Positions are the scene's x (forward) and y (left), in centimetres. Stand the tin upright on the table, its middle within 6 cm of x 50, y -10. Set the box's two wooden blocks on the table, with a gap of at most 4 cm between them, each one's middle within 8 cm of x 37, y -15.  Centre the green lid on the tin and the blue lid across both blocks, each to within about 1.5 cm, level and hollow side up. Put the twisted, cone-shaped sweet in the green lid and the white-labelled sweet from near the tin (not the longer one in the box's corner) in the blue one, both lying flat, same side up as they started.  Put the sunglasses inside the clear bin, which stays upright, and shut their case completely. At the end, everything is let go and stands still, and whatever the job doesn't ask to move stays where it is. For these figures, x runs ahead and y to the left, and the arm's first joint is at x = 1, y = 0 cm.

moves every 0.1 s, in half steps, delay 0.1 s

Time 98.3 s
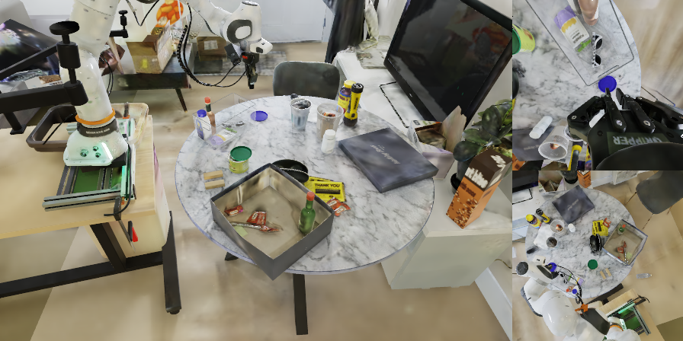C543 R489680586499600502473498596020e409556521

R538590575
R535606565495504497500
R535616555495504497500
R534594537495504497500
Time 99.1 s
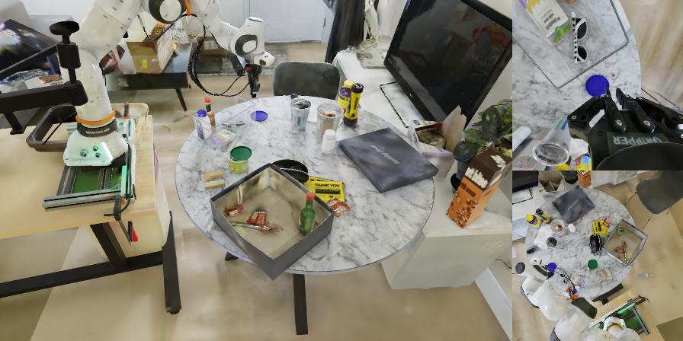C543 R491700597496600501474498597020e417572529

R526574514498502492500
R526566512497502490500
R526558512497502490500
R525554510497502490500
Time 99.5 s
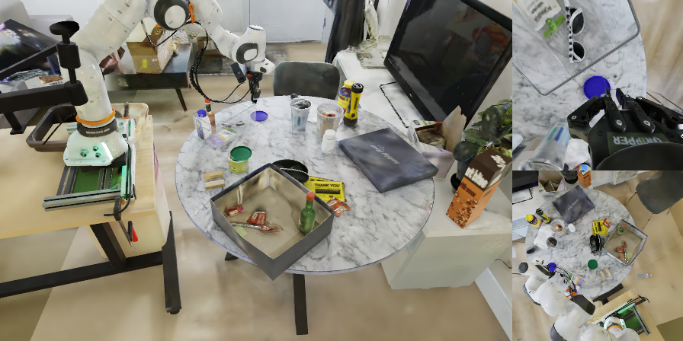C543 R492707598496600501474498597020e419577531

R523552509496502491500
R523550509496502493500
R523550509498502492500
R523550509498502492500
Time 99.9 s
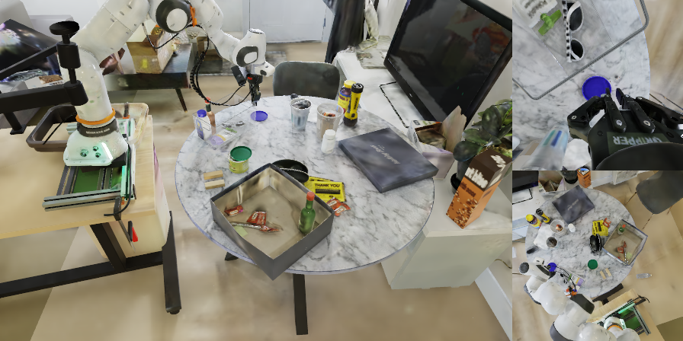C543 R492711598496600501474498597020e420579531

R520548507497502490500
R520544507497502490500
R520538507497502490500
R520532507496500493500
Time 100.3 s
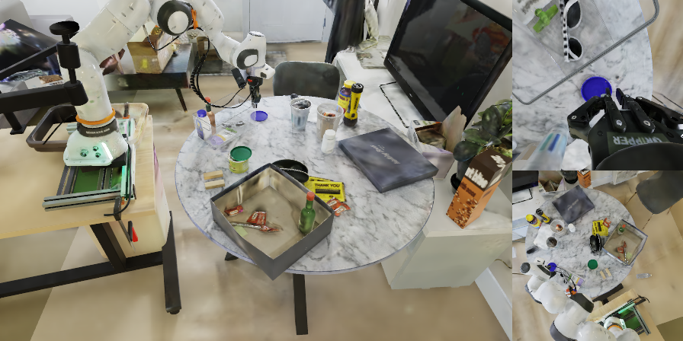C543 R492713598496600501474498597020e421581532

R520528505496500493500
R520528505496500493500
R517528504496500493500
R514528505497502495500
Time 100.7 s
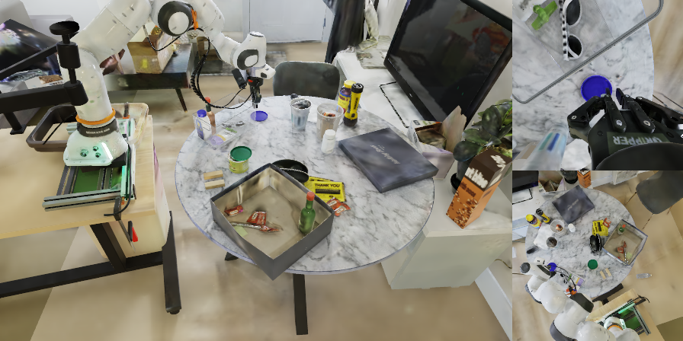C543 R493714598498600500474499597020e421582533

R510522506
R507512504
R507502502
R504494499
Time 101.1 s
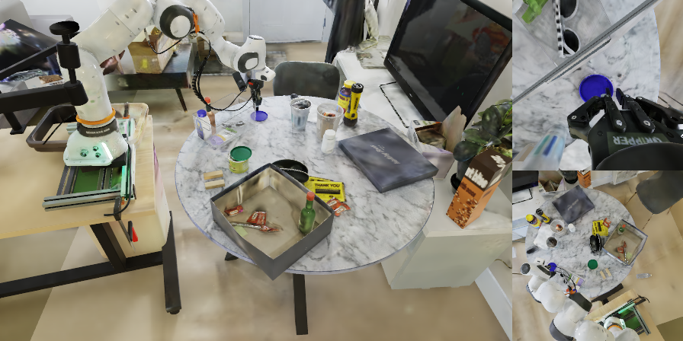C543 R494718599499600499475501597020e421585534

R501492498
R497494497
R495496497
R495496495
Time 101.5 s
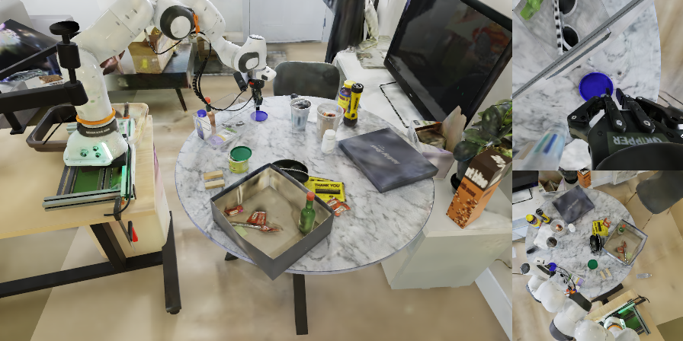C543 R495717599500600499475500597020e421586534

R495496495
R495496495
R495496495
R495496495
R496506501
R498512507
R500514508
R500520508
R500526508
R501530510
R503528512
R505528513
R508528514
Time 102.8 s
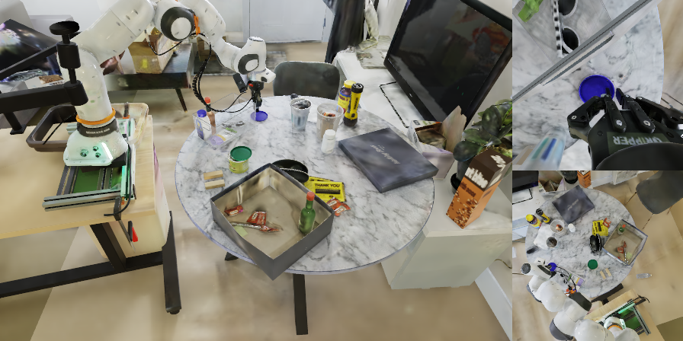C543 R494720598499600499475501597020e421587534

R510524514
R510520516
R510516516
R510514516
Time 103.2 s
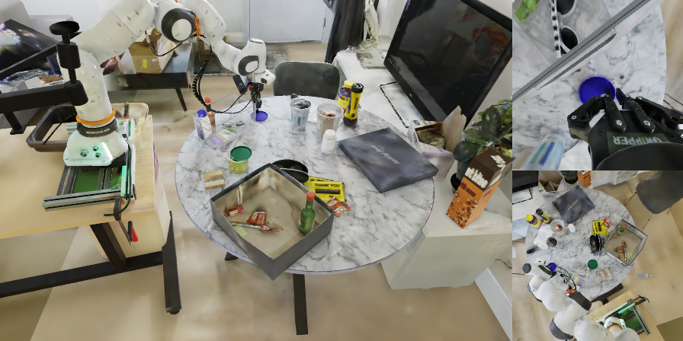C543 R494721598498600499475501597020e422588535

R510514516
R510514516
R510514514501500498480
R507510511501500498480
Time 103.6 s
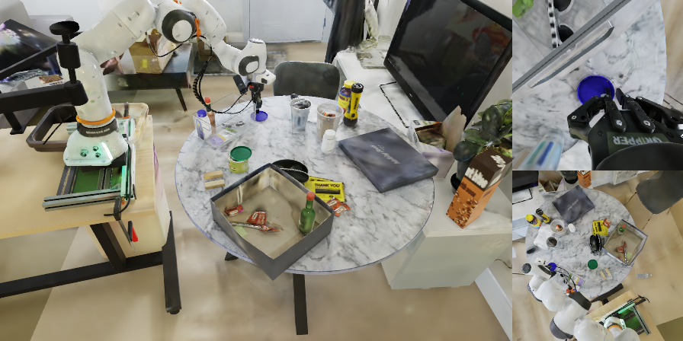C543 R495722600499600499475500597017e422589535

R505506505501500498483
R502506499500500500493
R499506496
R499506496
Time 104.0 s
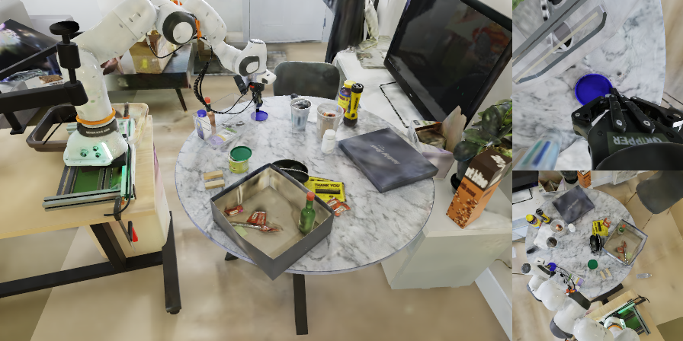C543 R496722601500600500475500597003e422590535

R499506496
R499506496
R497506497
R497506497
R497506497
R497506497
R497506497
R497506497
R497506497
R497506497
R497506497
R497506497
R497506497
R497506497
R497506497
R497504497
R497506497
R497506497
R497476497
R497446497
R497400497
R497354497
R492316494
R480344489
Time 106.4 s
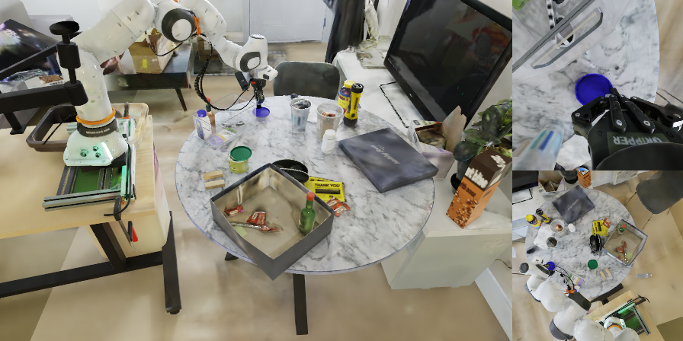C543 R499712602502600500475500597003e420585534

R469340485
R457342478500500506498
R453332471500500508498
R454366473500498508498
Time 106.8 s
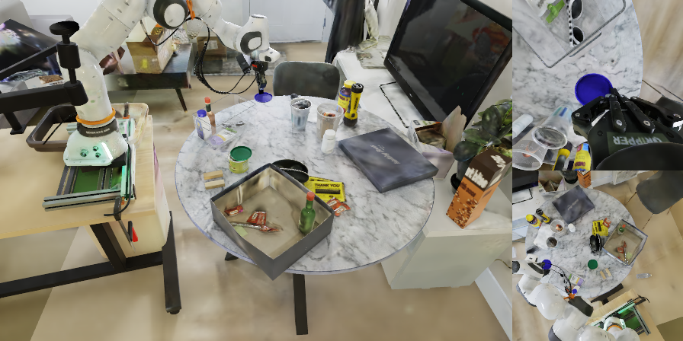C543 R500692601503600499476502597003e417574532

R443394449502498508498
R434424428502498508498
R427440409503496510498
R438450427504496507498
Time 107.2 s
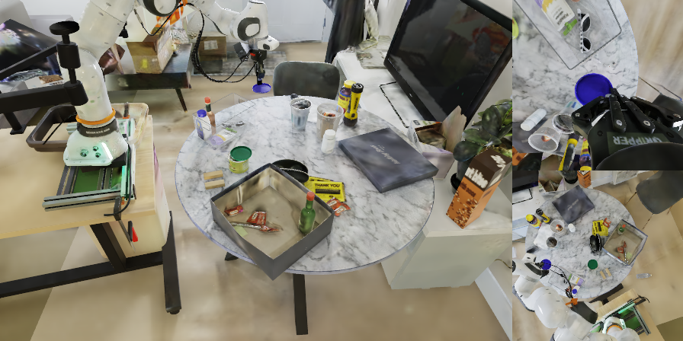C543 R497682594502600498477503597003e413564527

R437460425503494505498
R432472422505494503498
R426480414505494503498
R434480428505494503498
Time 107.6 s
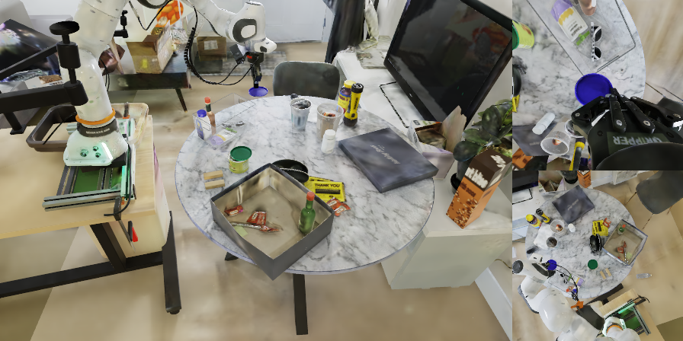C543 R493682584501600497477503597003e410558522

R435478424505494503498
R434476420505494503498
R431480410505496503498
R439476425505496503498
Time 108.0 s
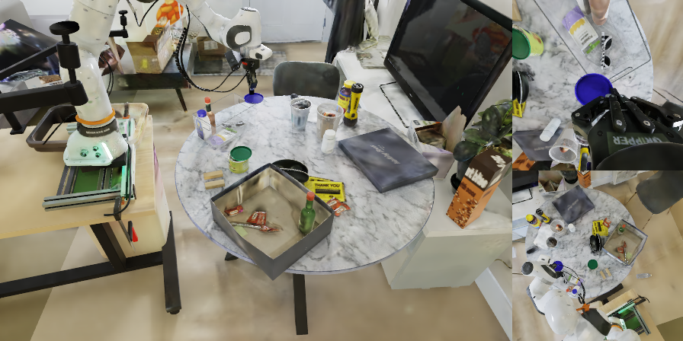C543 R488684573500600497477503597003e407553518

R439478423504496501498
R438478421506494500498
R434482412504494501498
R441478424504494501498
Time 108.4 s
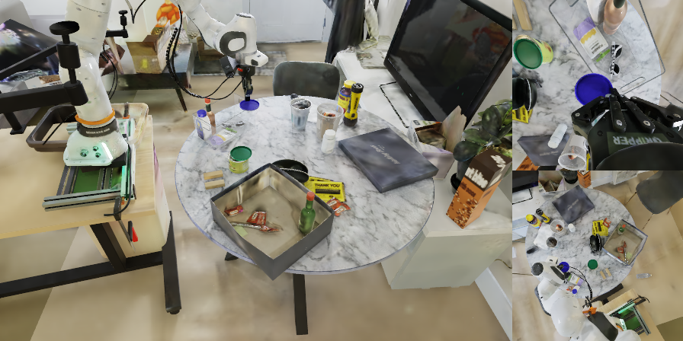C543 R484685562500600498477502597003e404549513

R441478422504496499498
R440480419504496499498
R435482409504496499498
R444480426504496499498
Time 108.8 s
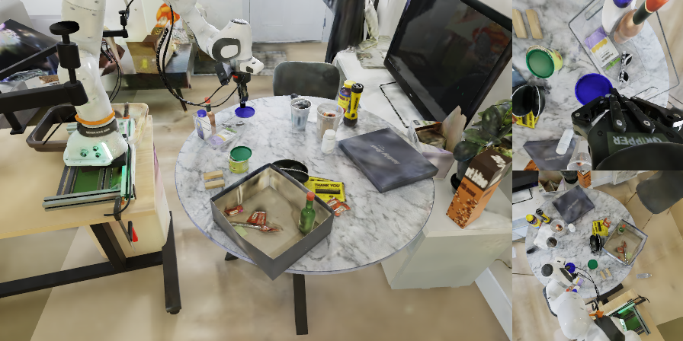C543 R479687551499600498477502597003e401545510

R445480421504496499498
R442480420504494499498
R440484410504494499498
R446482425
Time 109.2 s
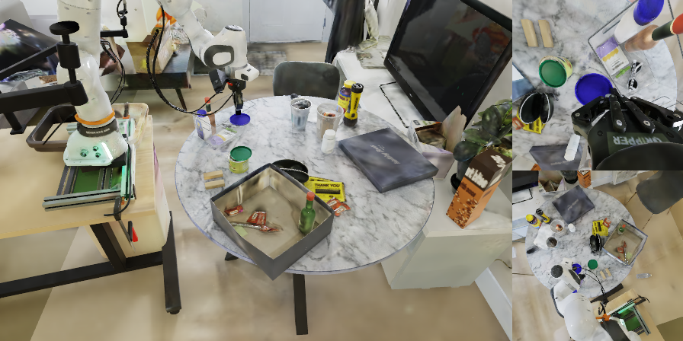C543 R474689540499600499477501597003e398543506

R445482423
R445482421
R441484414
R448482429
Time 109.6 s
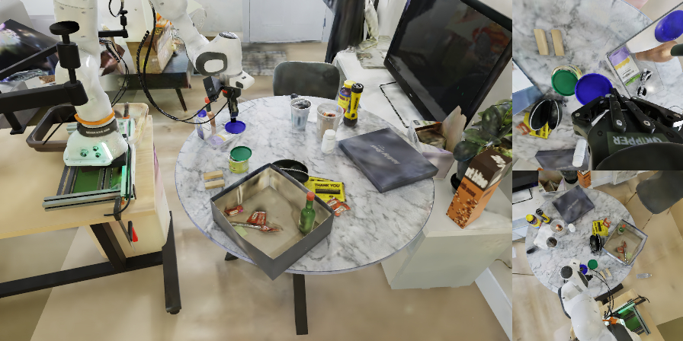C543 R470691529499600499476501597003e396541503

R446484425
R445484423
R443486414
R448484429
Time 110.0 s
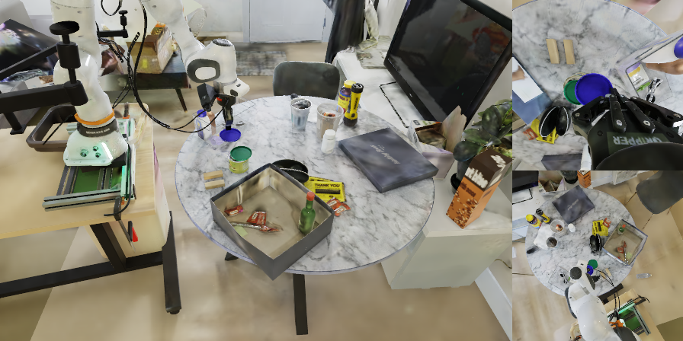C543 R465693518499600499476500597003e394539500

R448484427
R447486425
R443488416
R451486430
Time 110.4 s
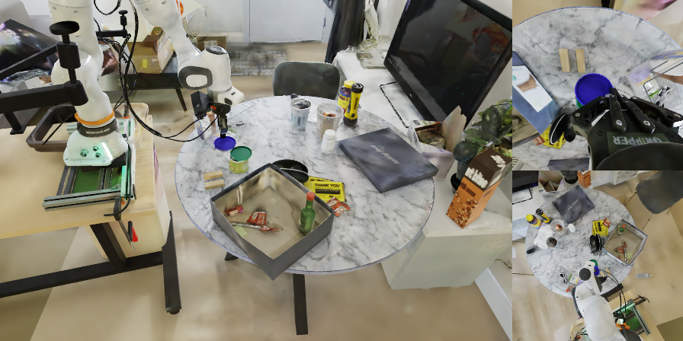C543 R461695507499600499476500597003e393538497

R451492430
R451500430
R447508423
R455506439
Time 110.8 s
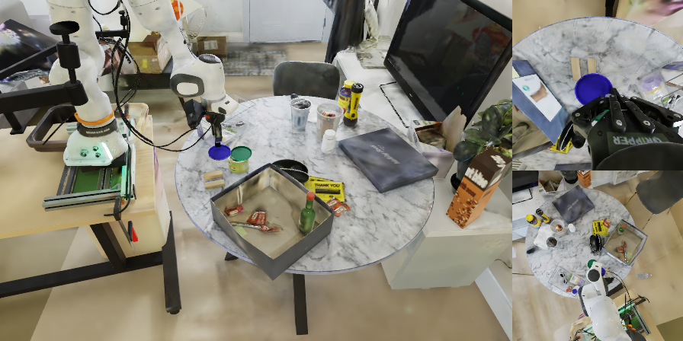C543 R456697496499600500476500597003e393538494

R461526452
R468546465
R472560470
R475556474
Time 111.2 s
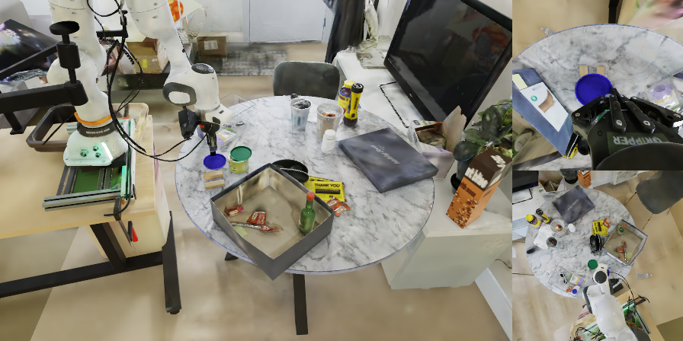C543 R452703489500600499476500597003e397540492

R481552482
R489542490
R497534497
R500526500
